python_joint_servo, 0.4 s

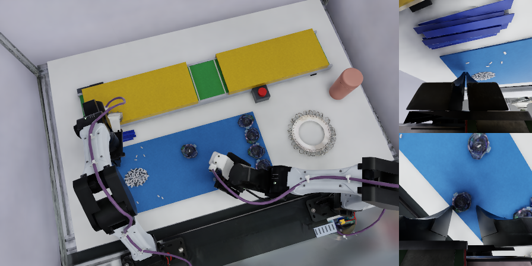R joints 65 93 44 -1 10 10, 177 19 27, 43 50 -75, 78 -63 2, 63. L joints 6 116 82 -59 1 16, 324 353 27, -4 -1 -100, -17 -98 1, 2. Camera 44 151 1052, 28 -8 -96, -27 -96 0
right.servo_j([1.139, 1.615, 0.762, -0.017, 0.179, 0.179])
right.gripper.move(0.063)
left.servo_j([0.106, 2.022, 1.439, -1.022, 0.010, 0.283])
left.gripper.move(0.002)

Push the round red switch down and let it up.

right.servo_j([0.824, 1.517, 1.011, -0.473, 0.005, 0.064])
right.gripper.move(0.000)
left.servo_j([-0.143, 1.641, 1.196, -0.874, 0.047, 0.083])
left.gripper.move(0.000)
